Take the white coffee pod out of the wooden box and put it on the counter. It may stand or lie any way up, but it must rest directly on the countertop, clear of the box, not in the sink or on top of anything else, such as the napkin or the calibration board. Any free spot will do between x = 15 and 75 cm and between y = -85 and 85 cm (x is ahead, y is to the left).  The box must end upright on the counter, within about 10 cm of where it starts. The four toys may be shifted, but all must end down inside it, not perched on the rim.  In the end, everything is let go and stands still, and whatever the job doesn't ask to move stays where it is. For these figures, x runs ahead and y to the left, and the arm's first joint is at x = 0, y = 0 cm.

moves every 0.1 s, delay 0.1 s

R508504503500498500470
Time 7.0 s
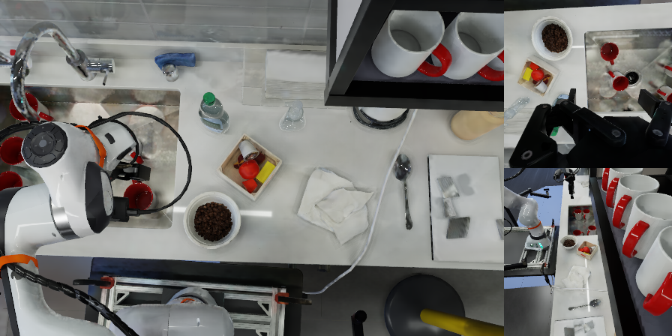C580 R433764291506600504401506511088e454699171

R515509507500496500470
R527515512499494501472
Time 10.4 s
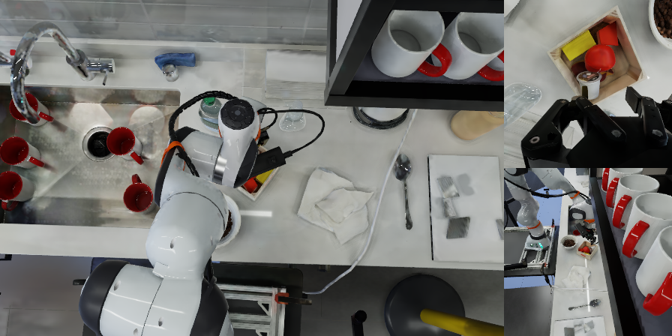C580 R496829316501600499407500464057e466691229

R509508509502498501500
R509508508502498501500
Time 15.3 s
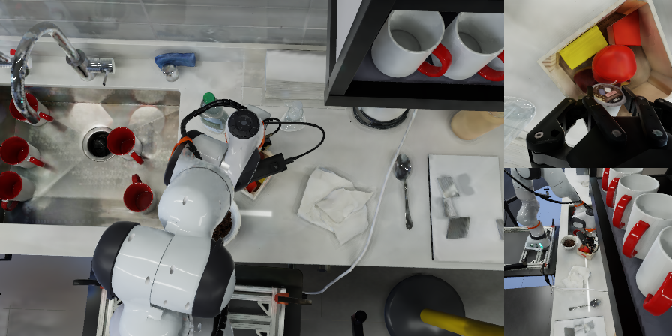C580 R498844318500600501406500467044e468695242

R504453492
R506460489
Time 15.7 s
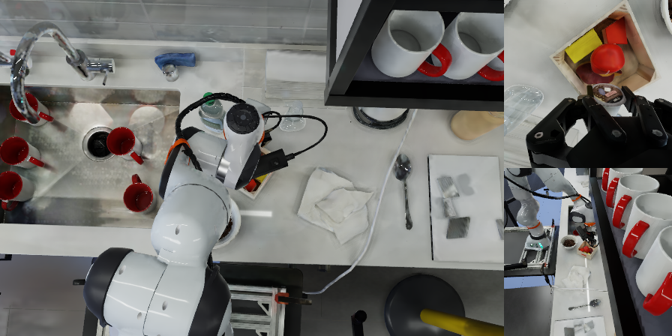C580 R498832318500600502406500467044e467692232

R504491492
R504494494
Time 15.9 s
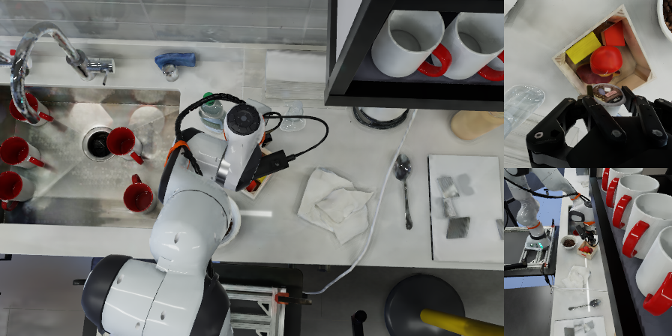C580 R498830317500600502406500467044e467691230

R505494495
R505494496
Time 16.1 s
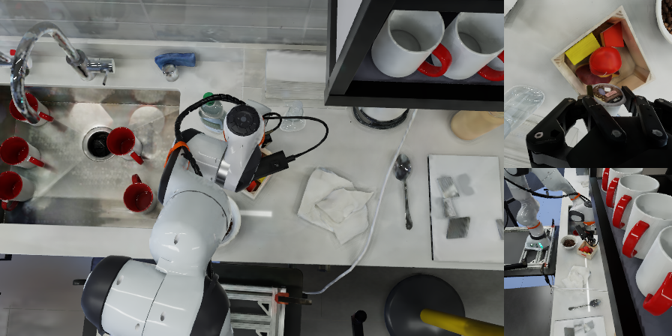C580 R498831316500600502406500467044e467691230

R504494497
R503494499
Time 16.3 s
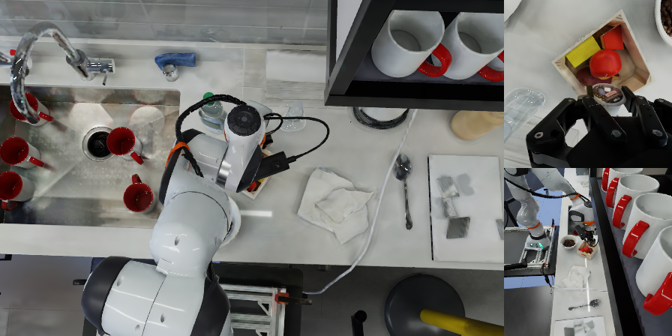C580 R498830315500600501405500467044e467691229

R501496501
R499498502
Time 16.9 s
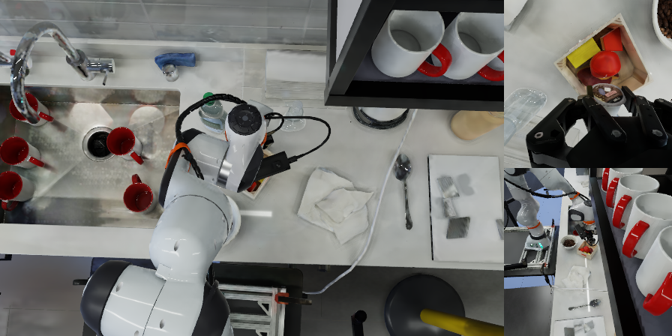C580 R499828315500600501405500468044e467691228

R501502501
R501502501
R501502501
R500502501
R500502501
R500502501
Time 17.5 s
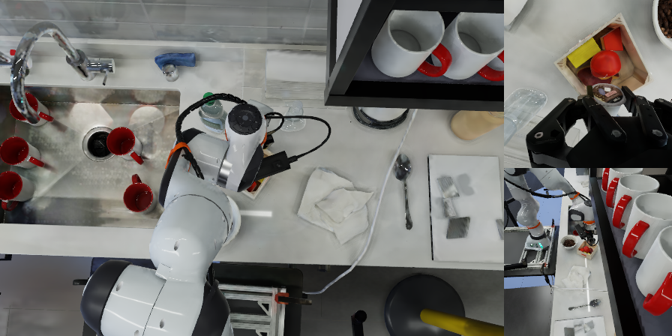C580 R499829315500600500405500468044e467691228

hold
hold
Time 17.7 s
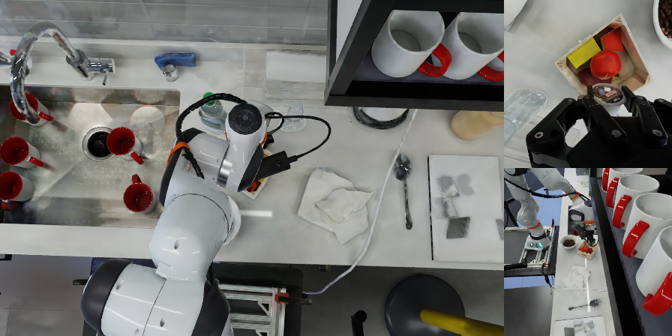C580 R499829315500600500405500468044e467691228

hold
hold
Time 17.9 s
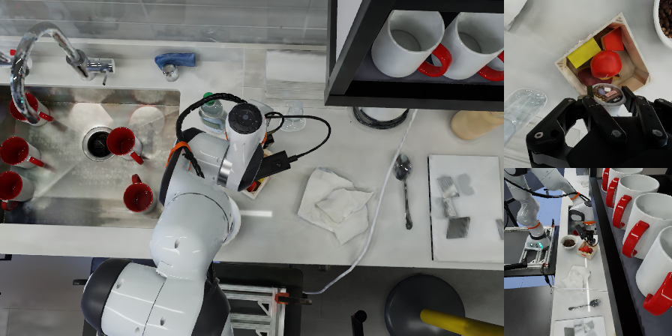C580 R499829315500600500405500468044e467691229

hold
R504500491
R508500482
R514499470
R517499459
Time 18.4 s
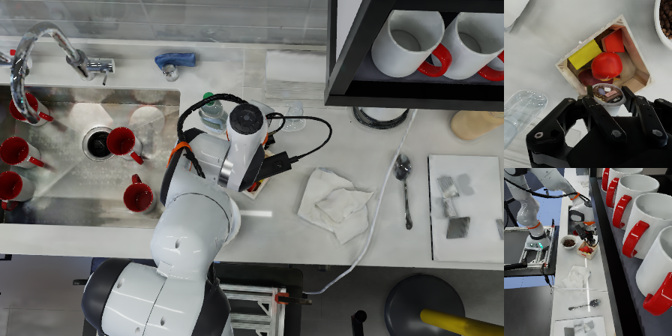C580 R500830314500600499405500468044e467691228

R519496452
R519494448
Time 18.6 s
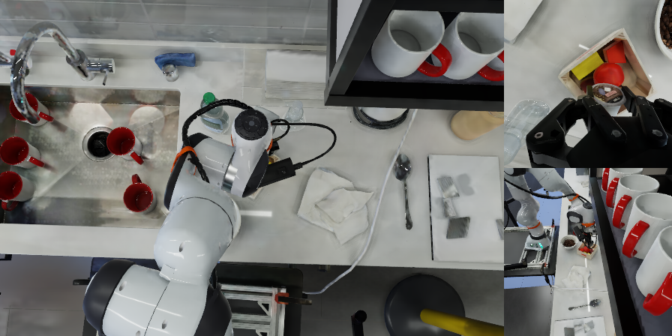C580 R503830309500600498405500469044e467690227

R515493456503498500490
R514493456503498500490
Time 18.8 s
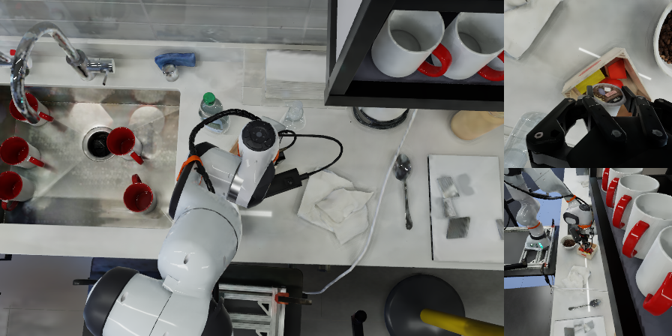C580 R506830303500600497405499470044e468690223

R514494455503497500490
R512496458503497500490
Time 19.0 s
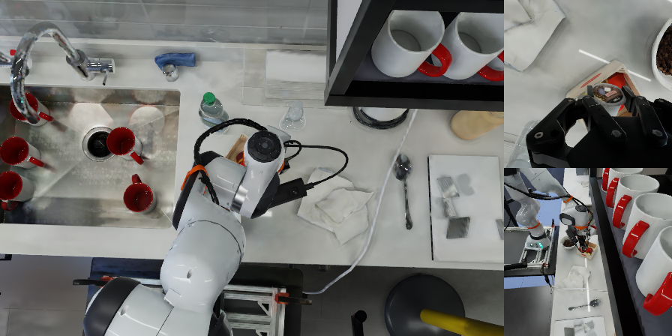C580 R509830297500600497405499470044e468689219

R513498456503498500490
R514501455504498500490
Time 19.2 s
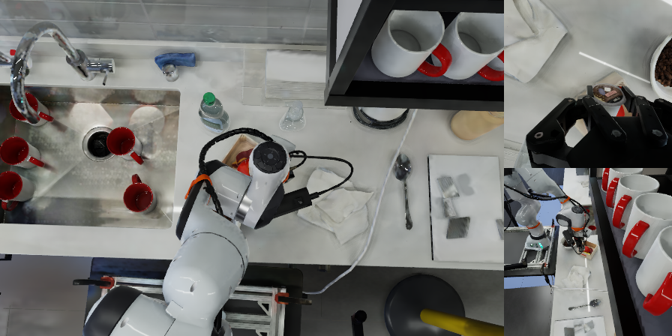C580 R511830291500600497405499470044e467689215

R512502460504498500490
R511512463504497500490
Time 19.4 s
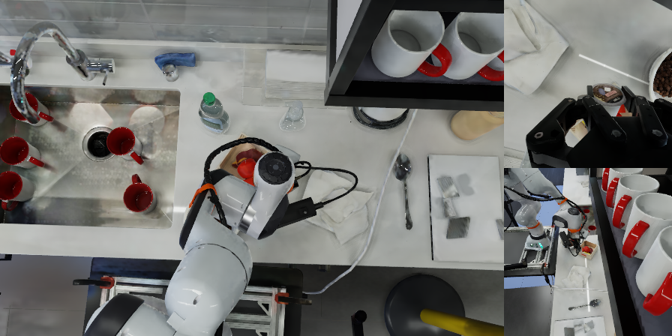C580 R514830285500600496405499470044e467689212

R509522467504497500490
R506521475504497500490
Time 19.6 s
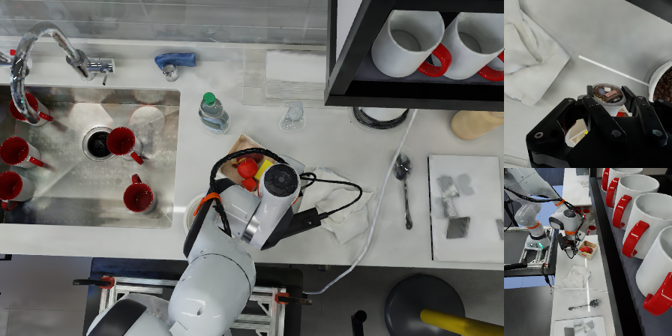C580 R516832280499600497405499470044e467689209

R504528482503498499490
R503534489503498499490
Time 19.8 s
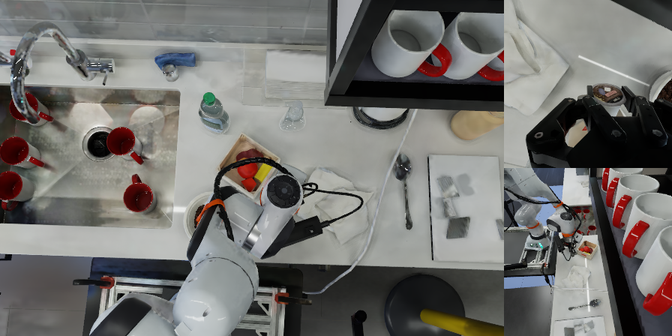C580 R517835277499600498405498469044e468689210

R502537493502498499490
R501538495
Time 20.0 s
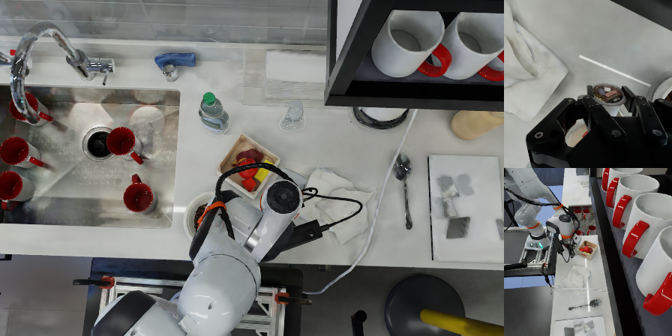C580 R517839275500600499405499469044e469689213

R501534498
R501529499
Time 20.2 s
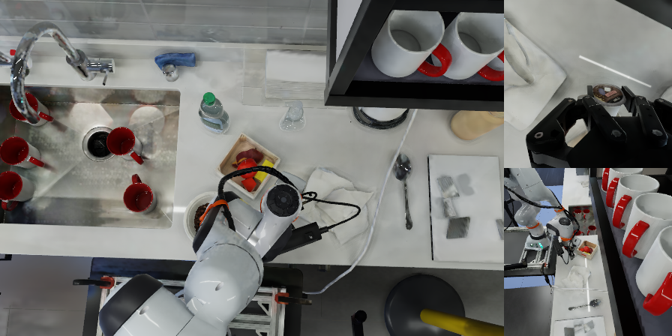C580 R517844274499600499405499469044e472690219

R502522499
R503515500
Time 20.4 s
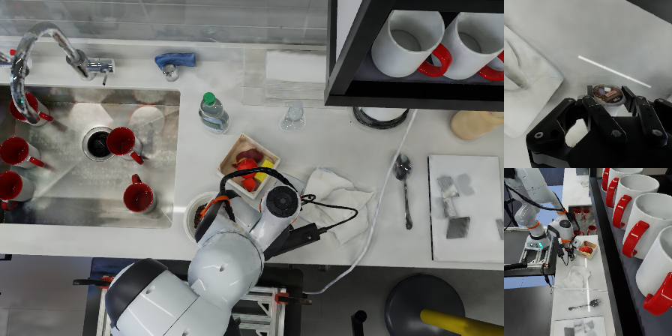C580 R517848274499600498405499469044e473691224

R503509501
R503505502
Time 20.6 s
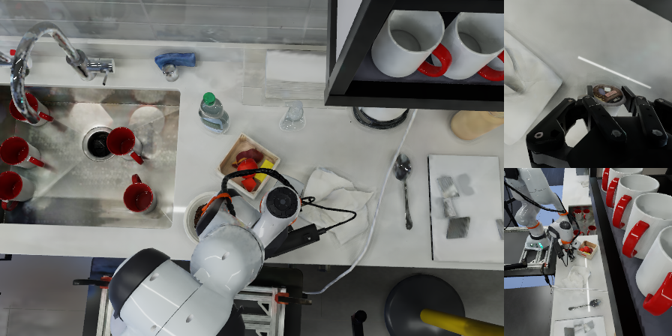C580 R517850274499600498405498469044e474692227

R502502502503499499518
R501501502503499499518
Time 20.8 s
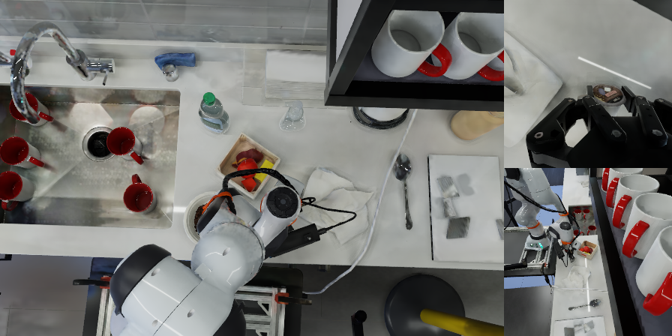C580 R517851274499600498405499469044e474692229

R501501502502499499518
R500501501502499499513
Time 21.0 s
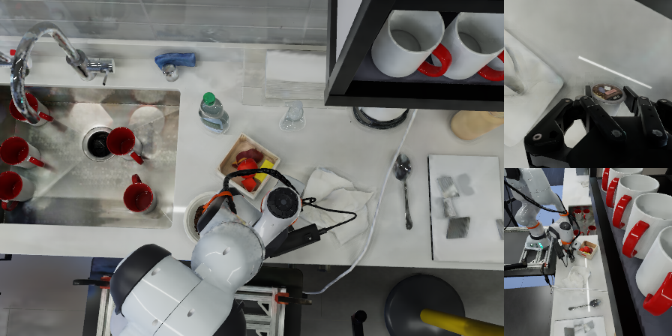C580 R517851274499600498405499469053e474692229

R499501501502499499505
R499501500
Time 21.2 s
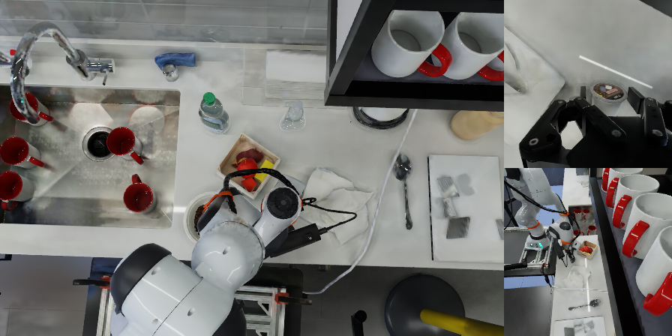C580 R518851274500600499405500468062e474692229

R498501499
R498500498
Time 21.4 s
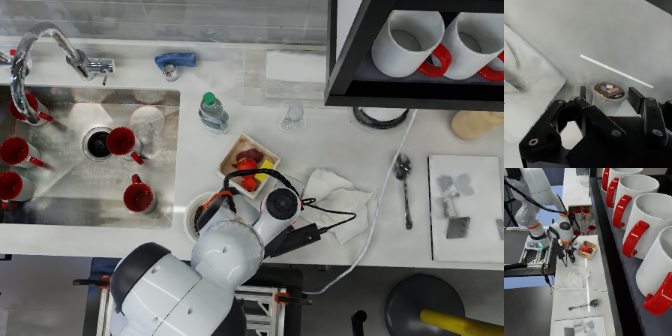C580 R518851275500600500405500468062e474692229

R499500498
hold
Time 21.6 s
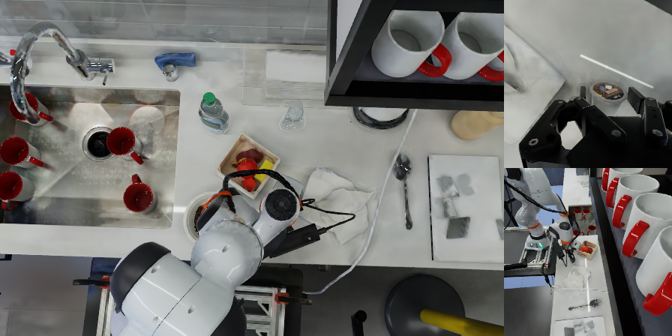C580 R517851274500600500405500468062e474692230

hold
hold
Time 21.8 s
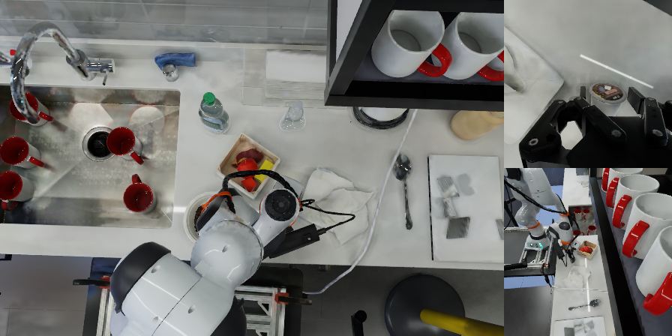C580 R517852274500600500405500467062e474692229

R501491500
R501484500
R500471500
R500461498
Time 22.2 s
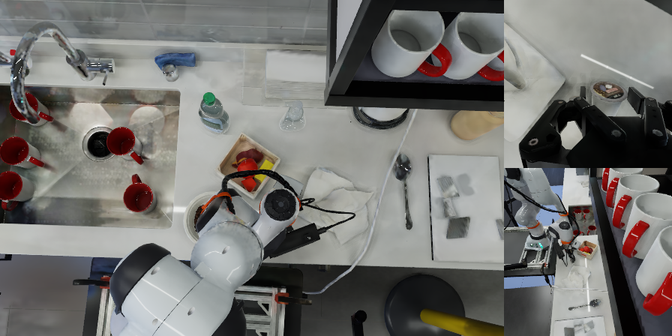C580 R518850275501600500406501466062e474692228

R499451497
R499446496
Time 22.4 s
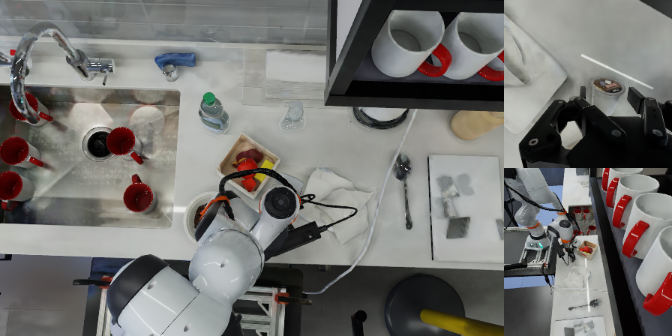C580 R518846275501600500406501466062e473690222

R499447495
R499451495
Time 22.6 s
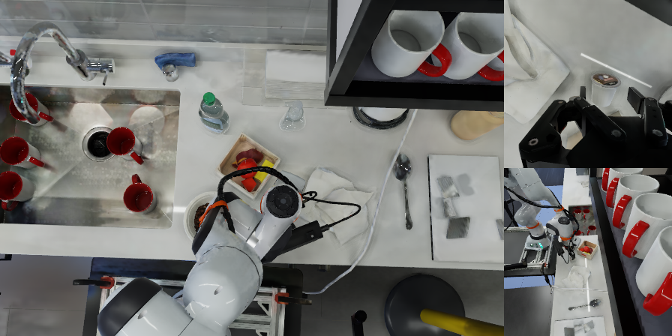C580 R518840276500600501406501466062e470689214

R499465495
R499478494
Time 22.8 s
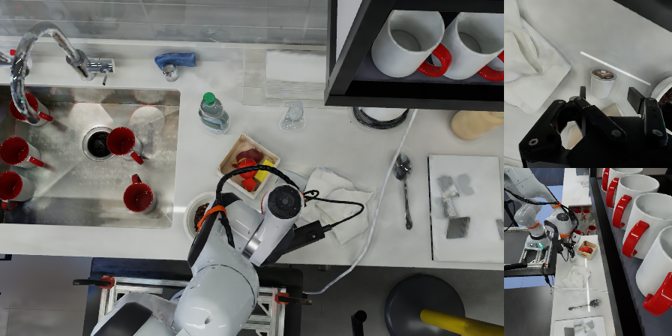C580 R518833276500600502406501466062e467689206

R500489494497502500500
R500495493496502500500
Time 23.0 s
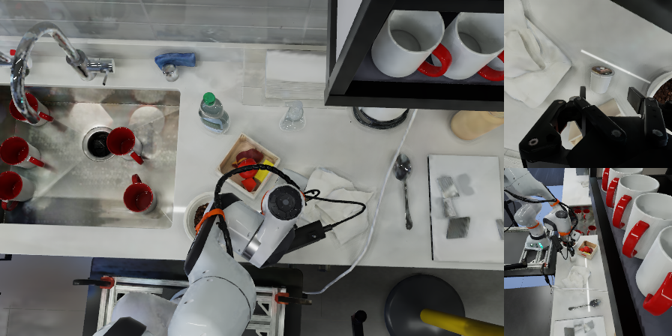C580 R518830276500600503406501466062e465689202

R500497493496502500500
R500497494496502499500
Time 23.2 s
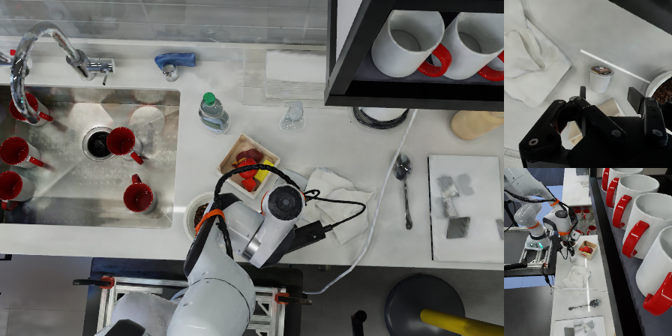C580 R517830276499600503406500466062e465689202

R501496496497501499500
R502496498
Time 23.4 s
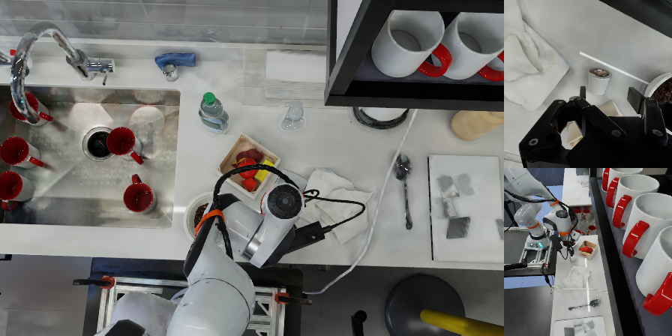C580 R517830275499600501406500467062e465689201

R502497499
R502498500
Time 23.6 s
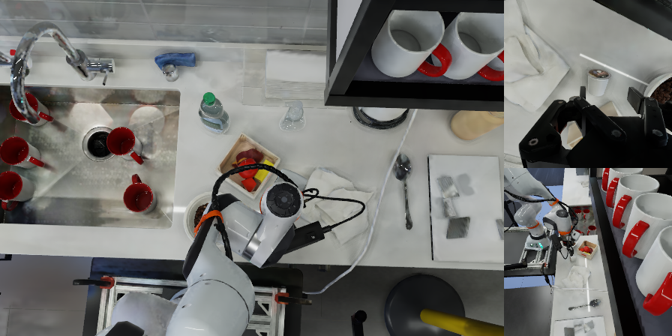C580 R517829274500600500405500468062e465689201

hold
hold
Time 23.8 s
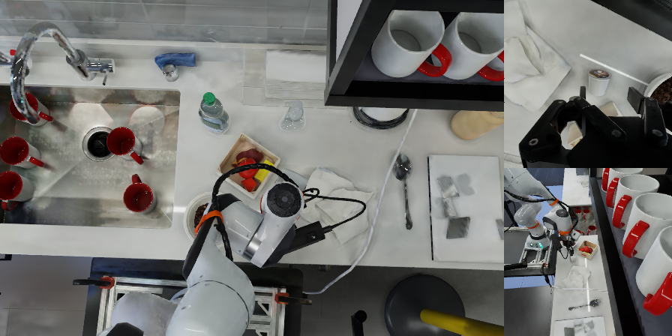C580 R517829274500600500405500468062e465689200

hold
hold
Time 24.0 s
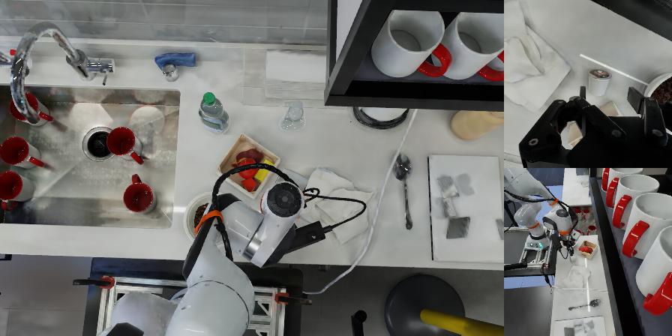C580 R517829274500600500405500468062e465689200

hold
hold
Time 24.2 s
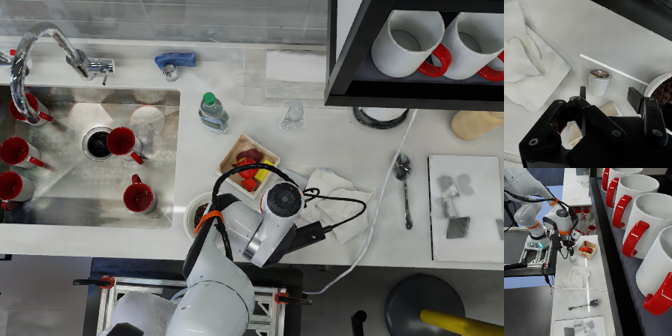C580 R517829274500600500405500468062e465689200

hold
hold
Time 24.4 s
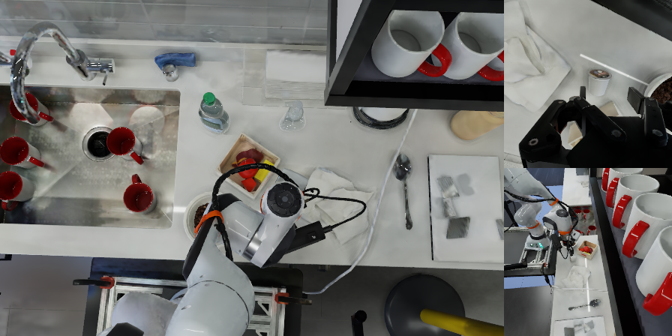C580 R517829274500600500405500468062e465689200

hold
hold
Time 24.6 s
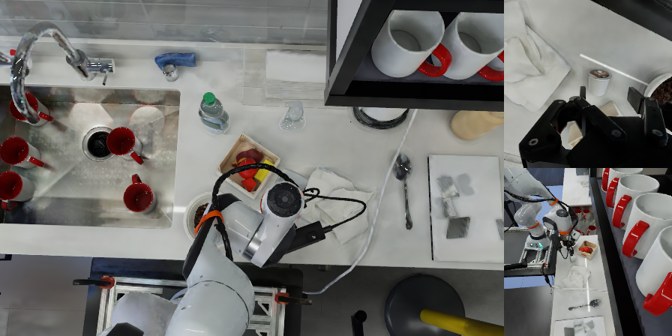C580 R517829274500600500405500468062e465689200

hold
hold
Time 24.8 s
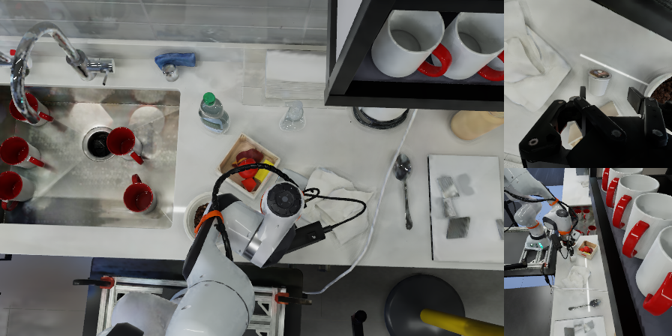C580 R517829274500600500405500468062e465689200

hold
hold
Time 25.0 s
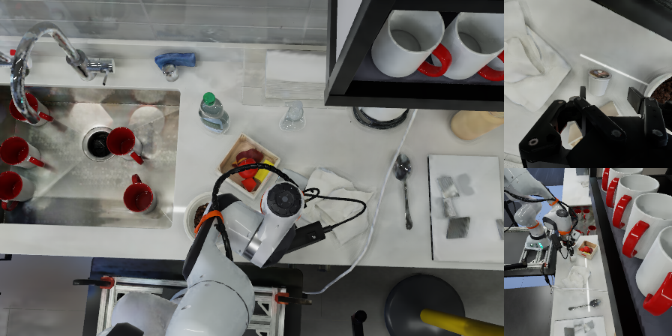C580 R517829274500600500405500468062e465689200

done
